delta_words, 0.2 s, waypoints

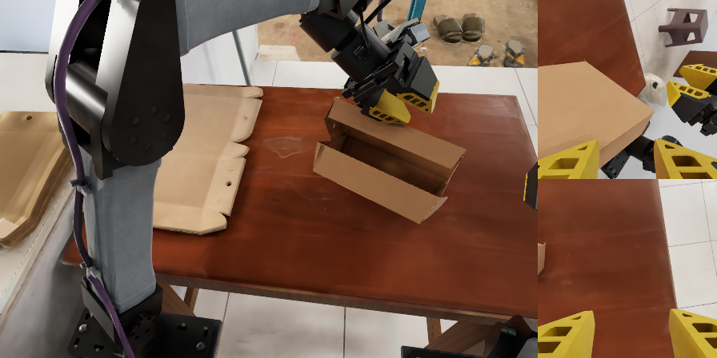R 336 402 248, 18 86 47, 96 -5 -26, 45. L 170 359 363, 71 62 -34, 52 -78 -35, 31. Camera 542, -6 81 58, 100 8 0

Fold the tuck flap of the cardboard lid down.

R tipaway 0 open 1 L left 8 down 2 near 12 tipleft 1 open 1
